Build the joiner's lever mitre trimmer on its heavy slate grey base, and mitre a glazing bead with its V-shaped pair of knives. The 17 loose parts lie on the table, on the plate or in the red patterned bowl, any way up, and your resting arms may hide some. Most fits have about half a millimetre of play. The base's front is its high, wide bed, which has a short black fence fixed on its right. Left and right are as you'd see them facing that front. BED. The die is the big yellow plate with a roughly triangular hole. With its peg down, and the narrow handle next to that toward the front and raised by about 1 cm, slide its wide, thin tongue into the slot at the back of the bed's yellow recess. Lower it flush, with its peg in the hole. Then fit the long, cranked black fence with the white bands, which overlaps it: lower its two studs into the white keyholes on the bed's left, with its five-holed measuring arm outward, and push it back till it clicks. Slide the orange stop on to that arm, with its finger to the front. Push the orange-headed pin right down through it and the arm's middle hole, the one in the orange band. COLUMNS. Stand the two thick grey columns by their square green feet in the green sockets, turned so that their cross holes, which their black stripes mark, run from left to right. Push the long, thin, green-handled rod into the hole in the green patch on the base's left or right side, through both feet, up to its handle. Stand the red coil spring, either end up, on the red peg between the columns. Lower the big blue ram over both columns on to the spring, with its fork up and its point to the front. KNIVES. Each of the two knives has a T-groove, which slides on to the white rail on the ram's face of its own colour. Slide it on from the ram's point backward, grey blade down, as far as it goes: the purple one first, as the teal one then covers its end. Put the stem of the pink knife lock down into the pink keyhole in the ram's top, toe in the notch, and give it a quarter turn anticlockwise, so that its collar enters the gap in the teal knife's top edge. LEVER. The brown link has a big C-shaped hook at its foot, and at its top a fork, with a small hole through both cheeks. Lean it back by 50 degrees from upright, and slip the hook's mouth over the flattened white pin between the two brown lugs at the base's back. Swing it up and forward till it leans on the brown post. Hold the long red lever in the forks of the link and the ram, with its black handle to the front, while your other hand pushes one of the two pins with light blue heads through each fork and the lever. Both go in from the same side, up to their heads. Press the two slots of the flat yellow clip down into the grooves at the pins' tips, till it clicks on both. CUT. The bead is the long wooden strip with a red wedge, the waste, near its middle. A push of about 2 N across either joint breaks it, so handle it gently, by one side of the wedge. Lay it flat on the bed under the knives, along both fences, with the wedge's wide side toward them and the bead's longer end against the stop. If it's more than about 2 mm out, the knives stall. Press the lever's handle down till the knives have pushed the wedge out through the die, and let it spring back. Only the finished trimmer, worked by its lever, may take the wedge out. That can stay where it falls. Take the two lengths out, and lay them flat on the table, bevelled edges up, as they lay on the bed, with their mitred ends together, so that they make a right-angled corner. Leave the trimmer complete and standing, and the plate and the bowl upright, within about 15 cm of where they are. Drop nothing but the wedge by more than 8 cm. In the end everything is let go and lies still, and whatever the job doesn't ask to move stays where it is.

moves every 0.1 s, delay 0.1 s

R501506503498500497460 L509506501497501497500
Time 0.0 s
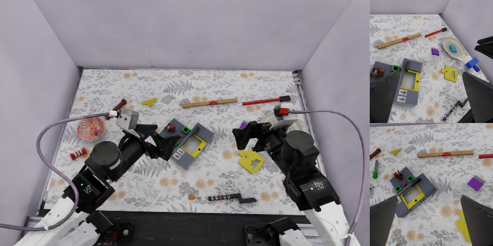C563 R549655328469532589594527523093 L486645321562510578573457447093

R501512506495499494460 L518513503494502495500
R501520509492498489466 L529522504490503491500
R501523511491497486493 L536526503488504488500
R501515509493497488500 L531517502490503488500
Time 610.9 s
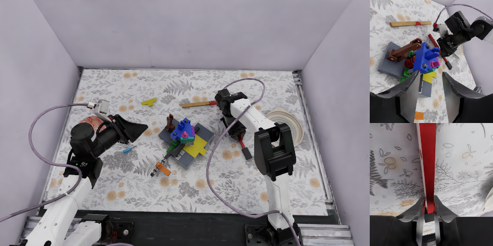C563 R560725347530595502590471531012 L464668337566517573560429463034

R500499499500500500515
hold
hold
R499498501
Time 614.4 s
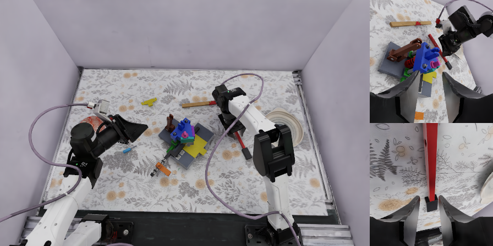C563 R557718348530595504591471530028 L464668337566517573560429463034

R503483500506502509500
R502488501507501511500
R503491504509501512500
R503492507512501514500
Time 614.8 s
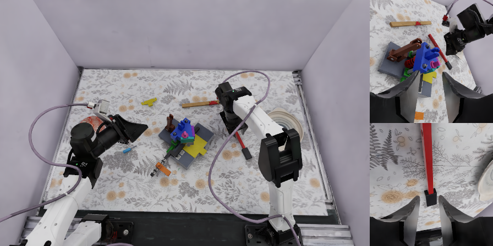C563 R556713347524596510592474528028 L464668337566517573560429463034

R502491510514500516500
R501491512517498518500
R500491515520497518500
R500494515522496518500
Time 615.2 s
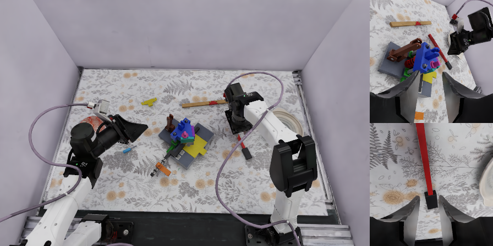C563 R558711347514597521596482522028 L464668337566517573560429463034

R498496516523495518500
R498498517524494518500
R498499518525494517500
R498500517525493516500
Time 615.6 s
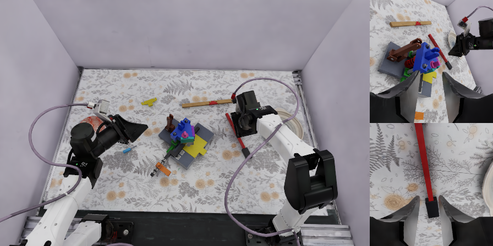C563 R560711347501593537598491520028 L464668337566517573560429463034

R498499516526493514500
R498499514525492513500
R498498513525493512500
R499496511524493510500
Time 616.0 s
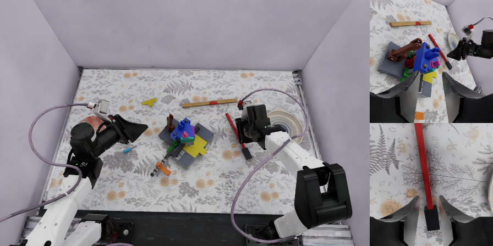C563 R561715345490584553598498521028 L464668337566517573560429463034

R499495510524493509500
R499494507523492508500
R499493506523493507500
R500492505521493506500
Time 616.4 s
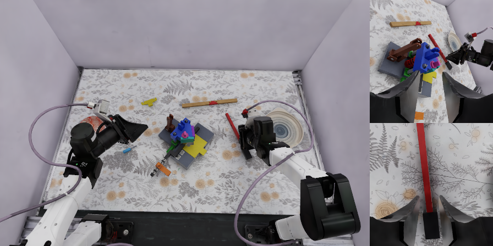C563 R562718343484575564597501524028 L464668337566517573560429463034

R500491504521493505500
R500490503520493505500
R500490501518494504500
R499489503516494503500
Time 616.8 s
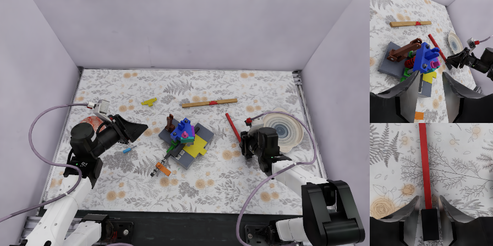C563 R563720340479566572597502526028 L464668337566517573560429463034

R498487504514494502500
R499488504514495502500
R500490501512495502500
R501492498512495502500
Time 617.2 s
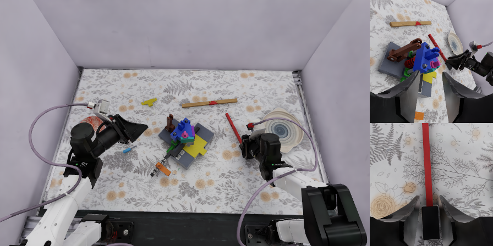C563 R562719339477559577596502528028 L464668337566517573560429463034

R501492498511495501500
R500491500511495501500
R499490503509495501500
R499490505508496500500
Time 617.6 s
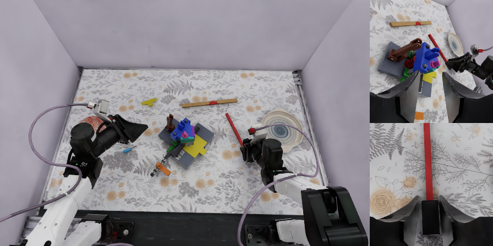C563 R563720337475556579596501529028 L464668337566517573560429463034

R499491505507496500500
R499492504506496500500
R499493503506496500500
R500494502505497500500
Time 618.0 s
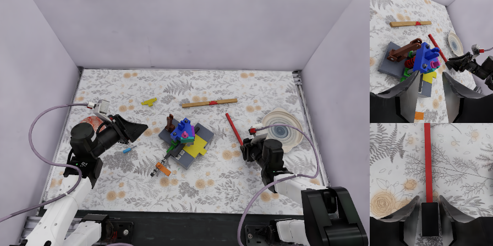C563 R563719338474553581595501530028 L464668337566517573560429463034

R500496501503498500500
R499497501
R499498501
hold
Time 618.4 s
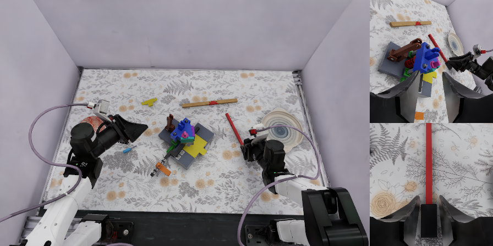C563 R563717338472550582595500532028 L464668337566517573560429463034

hold
hold
R497503505500500500505
R493505509500500500505
R492507514
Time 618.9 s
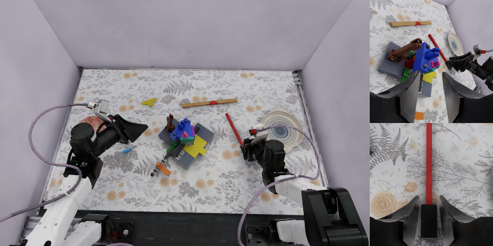C563 R563717338472550582595500533030 L464668337566517573560429463034

R492508518
R491505521
R492502521
R494502517
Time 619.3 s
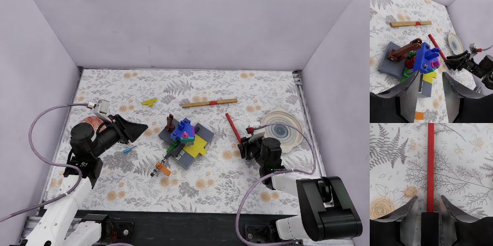C563 R561720341471551581594500534032 L464668337566517573560429463034

R495503515
R495503514
R495503514
R495503514
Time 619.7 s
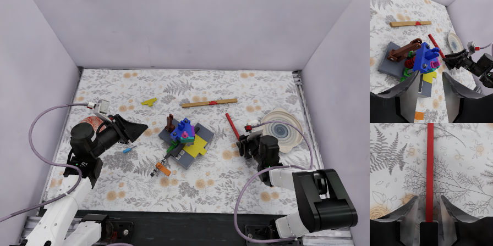C563 R560721344471550582594499534032 L464668337566517573560429463034

R495503513
R495502511
R495502510
R496501508
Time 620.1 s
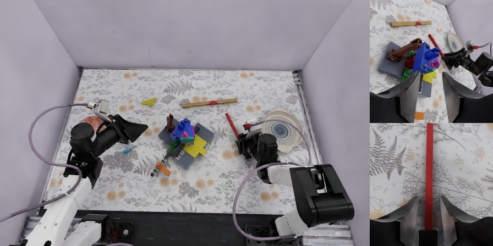C563 R560722346471550582594499534032 L464668337566517573560429463034

R497502507
R497501506
R497501506
R497501505
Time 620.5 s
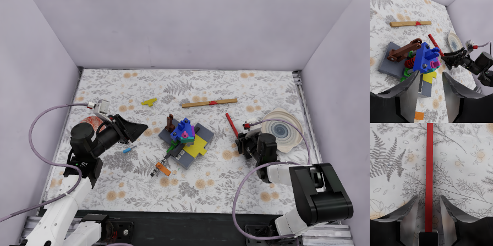C563 R559722347471550582594499534032 L464668337566517573560429463034

R499501503
hold
hold
hold
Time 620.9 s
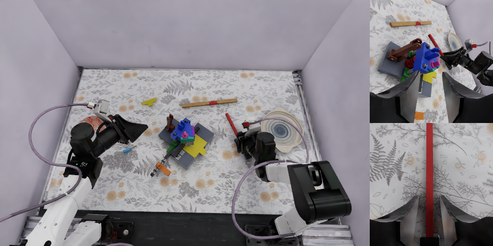C563 R559722348472550582595499532032 L464668337566517573560429463034

hold
R500500500499499500469
R500500500499499500469
R500500500499499500479
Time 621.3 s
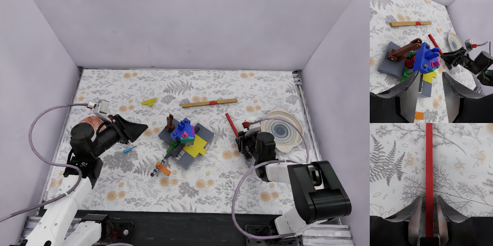C563 R559722348472550582595500532016 L464668337566517573560429463034

R500502499499499500492
R501502498499500500492
R501502498499500500492
R500502498
R500501499
hold
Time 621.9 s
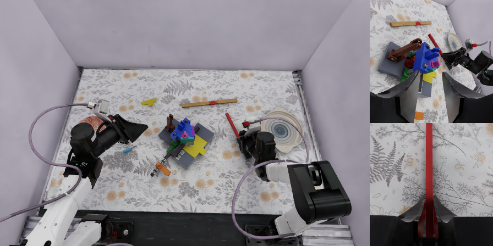C563 R559722348472550582595500532010 L464668337566517573560429463034

hold
R500496500
R500491500
R500483500
R500477499
R497470500
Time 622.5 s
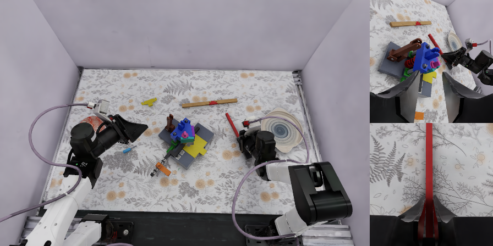C563 R559721348472551581595500532010 L464668337566517573560429463034

R494465503502499501492
R486465506500496501492
R480466508498494501492
R465464509495490502492
